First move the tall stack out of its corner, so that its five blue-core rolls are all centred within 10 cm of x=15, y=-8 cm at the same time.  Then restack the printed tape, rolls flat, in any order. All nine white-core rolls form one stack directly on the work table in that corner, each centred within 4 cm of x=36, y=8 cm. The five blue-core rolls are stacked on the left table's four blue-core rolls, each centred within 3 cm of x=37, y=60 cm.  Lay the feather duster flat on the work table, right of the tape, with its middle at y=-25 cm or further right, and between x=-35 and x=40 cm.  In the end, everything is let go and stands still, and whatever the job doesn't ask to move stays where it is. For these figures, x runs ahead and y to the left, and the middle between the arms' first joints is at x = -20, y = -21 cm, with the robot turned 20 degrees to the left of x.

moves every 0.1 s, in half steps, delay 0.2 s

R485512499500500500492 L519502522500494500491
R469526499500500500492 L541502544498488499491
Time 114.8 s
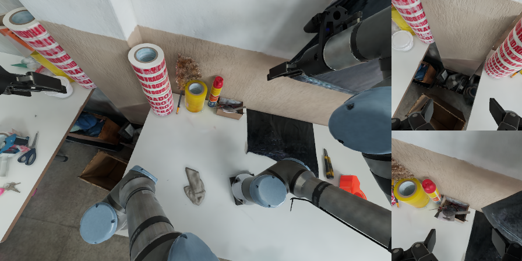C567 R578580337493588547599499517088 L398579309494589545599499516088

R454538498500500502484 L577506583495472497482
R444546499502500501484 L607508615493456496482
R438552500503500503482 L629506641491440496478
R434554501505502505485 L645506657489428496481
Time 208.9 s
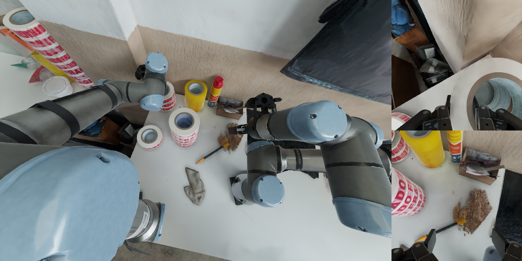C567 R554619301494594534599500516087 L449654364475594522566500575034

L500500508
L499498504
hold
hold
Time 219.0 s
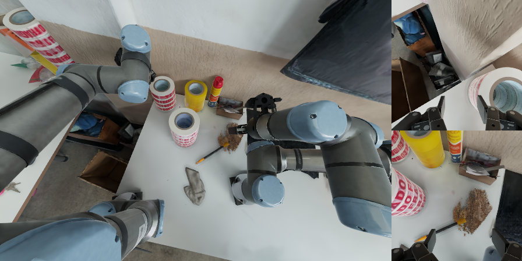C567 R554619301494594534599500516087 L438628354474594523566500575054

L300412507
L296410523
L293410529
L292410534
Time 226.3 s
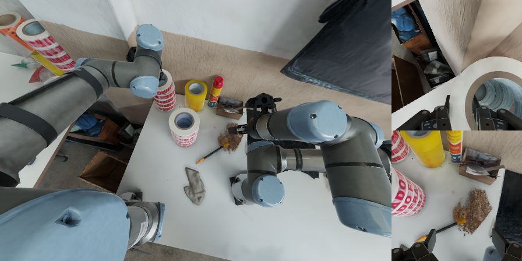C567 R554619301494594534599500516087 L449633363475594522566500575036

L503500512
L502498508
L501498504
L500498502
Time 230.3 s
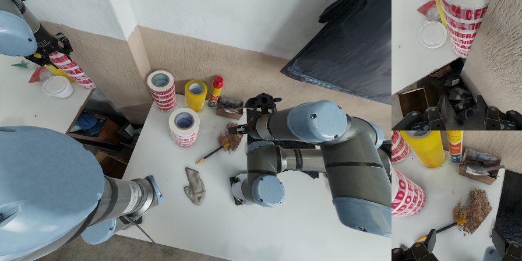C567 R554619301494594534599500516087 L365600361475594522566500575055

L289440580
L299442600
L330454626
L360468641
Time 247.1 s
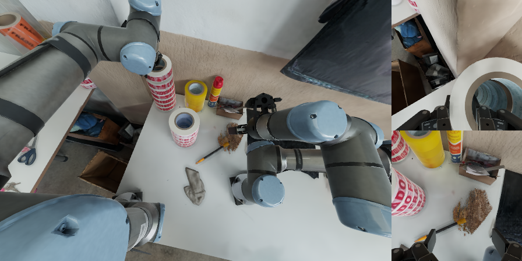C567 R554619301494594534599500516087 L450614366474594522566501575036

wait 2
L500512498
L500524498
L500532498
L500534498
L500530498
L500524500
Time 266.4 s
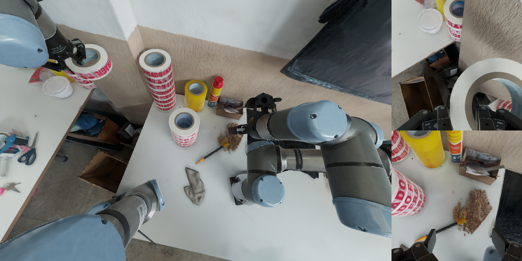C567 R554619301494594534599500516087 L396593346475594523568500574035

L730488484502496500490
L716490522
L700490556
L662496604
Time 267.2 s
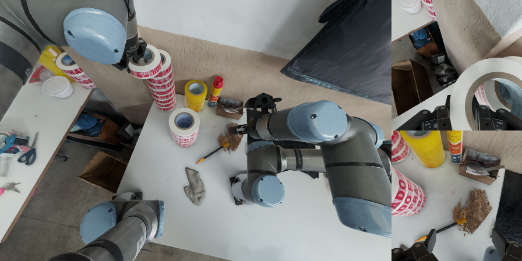C567 R554619301494594534599500516087 L444591352475594522566500575035

L518506561
L510502535
L504500518
L502498508
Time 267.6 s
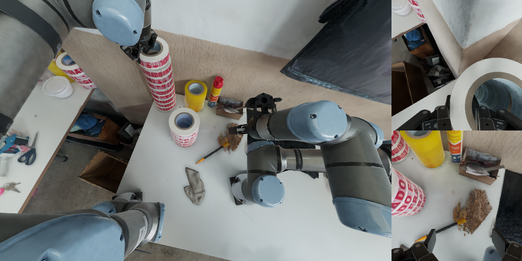C567 R554619301494594534599500516087 L449593365475594522566500575035

L501498504
hold
hold
hold
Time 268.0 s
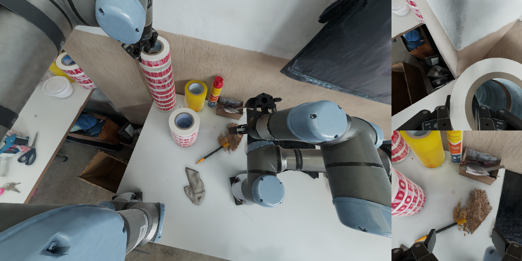C567 R554619301494594534599500516087 L450593366475594522566500575035

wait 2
L498512499
L498524499
L497530497
L497532497
L498526499
L498520499
L500514498498500500520
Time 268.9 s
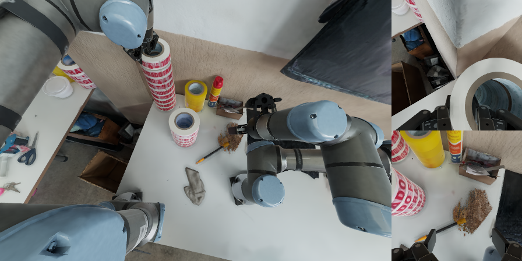C567 R554619301494594534599500516087 L450596366475594523566499575035

L500510498498500500520
L499510496498500500520
L499508496498500500520
L500482498498500500519
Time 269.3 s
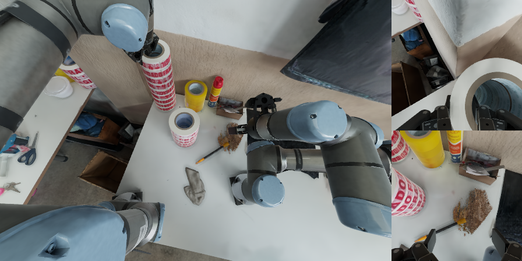C567 R554619301494594534599500516087 L450597367475594523566499575035

L500452498
L506430488
L512416479
L531426439500500502500
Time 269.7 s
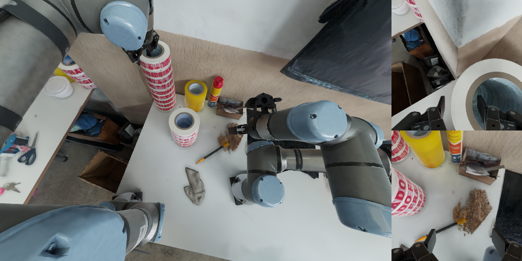C567 R554619301494594534599500516087 L449595366475594523566500575055

L549438402
L567478372503500503500
L578518351503500505500
L583562343503500505500
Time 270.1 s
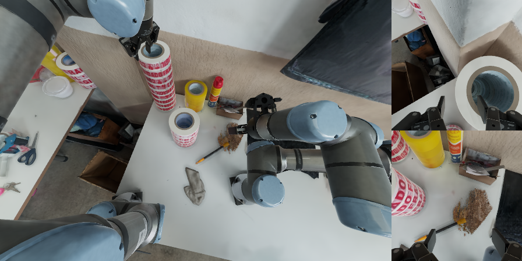C567 R554619301494594534599500516087 L453586361474594523566500575055

L585594343505500505500
L584616347505500505500
L584630349506500507500
L585638351506500507500
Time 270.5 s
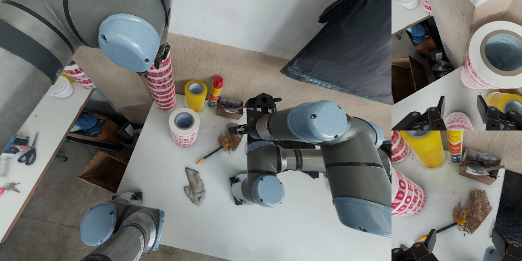C567 R554619301494594534599500516087 L463591343472593524566500575055

L585642351506500507500
L581640354505500505500
L580638356505500505500
L566618378
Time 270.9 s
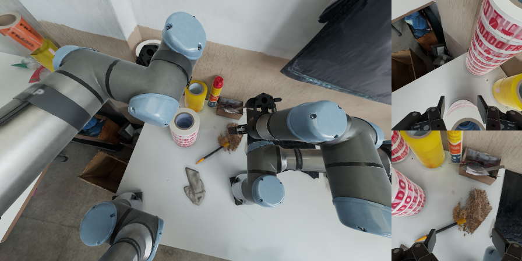C567 R554619301494594534599500516087 L473607325470592526566500575055

L555598399
L538566432
L523540458
L511522477
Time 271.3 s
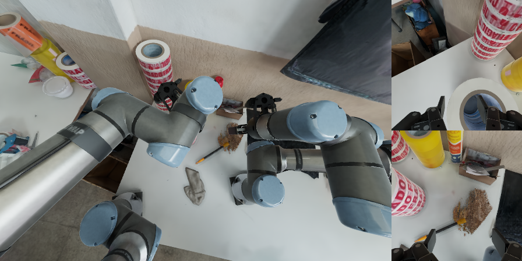C567 R554619301494594534599500516087 L482622310468591528566500575055

L506510488
L501506494
hold
hold
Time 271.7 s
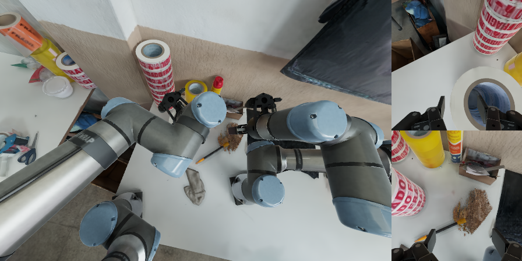C567 R554619301494594534599500516087 L484626306468591528566500575055

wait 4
L500530502
L500562502
L502582500
L502592500
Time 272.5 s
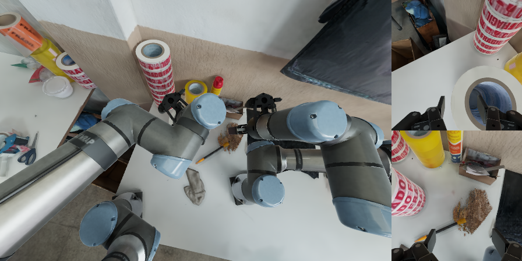C567 R554619301494594534599500516087 L484627306468591528566500575055

L501572498
L500550498
L500528498498500500460
L500510498498500500460
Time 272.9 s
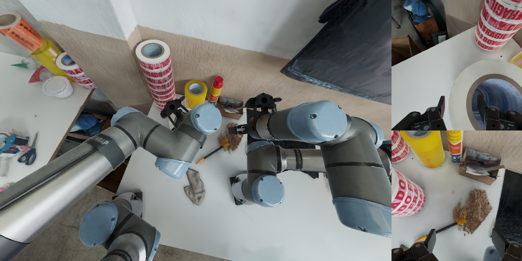C567 R554619301494594534599500516087 L484636306468591528566500575055

L502502500498500500460
L502498500
L489478505500500500460
L473460508500500498463
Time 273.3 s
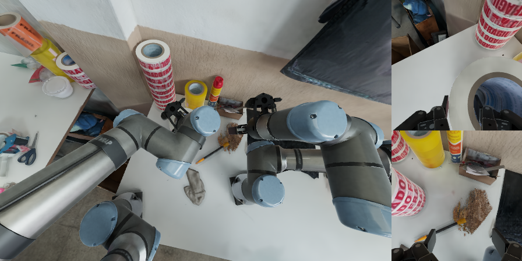C567 R554619301494594534599500516087 L484638306468591528566500575041

L426452525500500498463
L384452539500500498463
L342460553
L313472560
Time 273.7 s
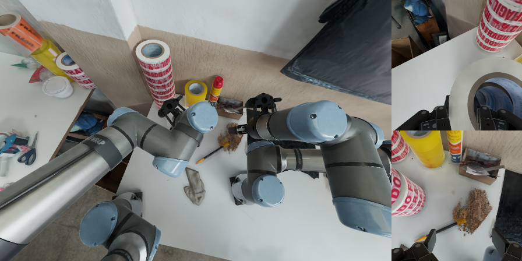C567 R554619301494594534599500516087 L480635307468591527566500575038

L296478566502502500490
L286484568
L280486569
L278488570500504502490
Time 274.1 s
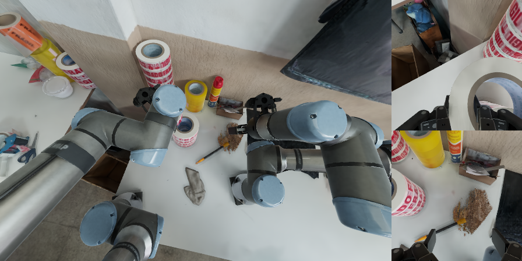C567 R554619301494594534599500516087 L459631314469591527566500575038

L276488570
L276488570
L276488570500504500490
L277490572
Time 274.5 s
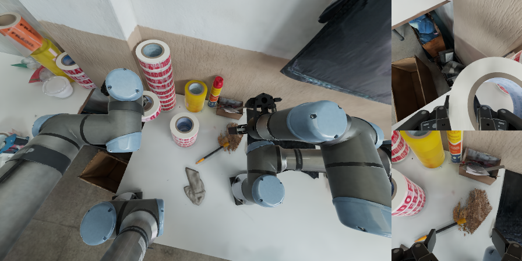C567 R554619301494594534599500516087 L433629323469591528567500574038

L277488572
L275488573502504500490
L275488573
L275488575
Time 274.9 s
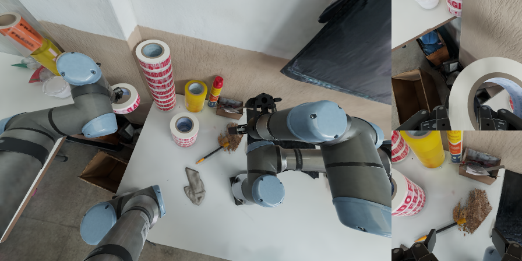C567 R554619301494594534599500516087 L406628332469591528568500574038

L275488575502504500490
L275488575
L275488573500504500490
L275488573
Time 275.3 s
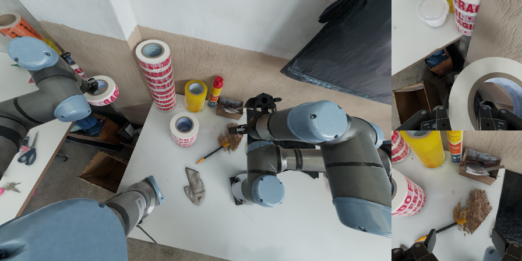C567 R554619301494594534599500516087 L379626341470591529569500573038

L275488573500504500490
L275490575
L281492582500504500490
L287492590
